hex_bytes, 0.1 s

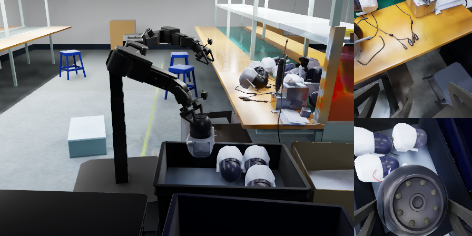R 98 561 1497, 50 81 -29, -36 -11 -92, 98. L 214 422 2228, 66 69 -30, -42 1 -91, 99. Base. Camera 658, 0 34 94, 100 0 0

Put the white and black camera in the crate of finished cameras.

75689D8947D77EE835285800800800800800800000800800800
